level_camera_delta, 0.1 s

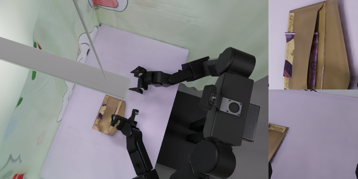R -13 1224 371, -86 51 9, 11 0 99, 96. L -77 1270 163, -46 69 56, 74 65 -19, 99. Camera 1334, 0 97 25, 100 0 0

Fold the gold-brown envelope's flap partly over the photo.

R500500500500500500501 L500512499499501499500
